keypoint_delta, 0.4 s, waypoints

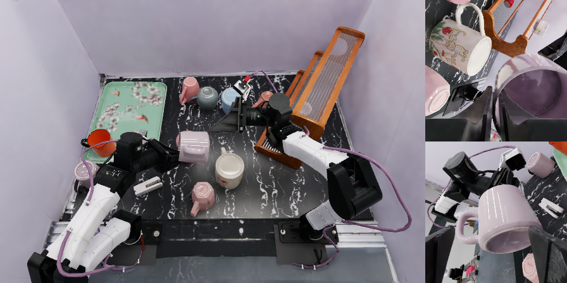R 3 660 438, -100 -4 3, -2 86 52, 89. L -105 746 385, 65 49 58, 27 -86 43, 7. Camera 953, -1 86 50, 100 1 0

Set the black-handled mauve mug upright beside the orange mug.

R504456515486525539522524537 L478459525475533501474518506
